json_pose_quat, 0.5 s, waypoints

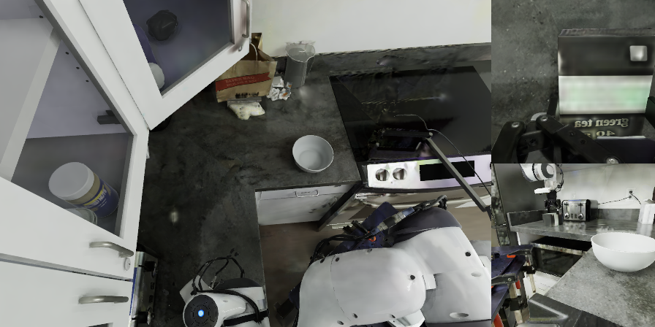R 330 501 82, 1 0 -100, -72 69 0, 88. Camera 291 417 1031, 35 -30 -89, -64 -77 0
{"arm": {"position": [0.330, 0.501, 0.082], "rotation": [0.004, -0.394, 0.919, 0.000], "gripper": 0.088}}

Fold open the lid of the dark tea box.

{"arm": {"position": [0.328, 0.500, 0.084], "rotation": [0.001, -0.394, 0.919, 0.000]}}
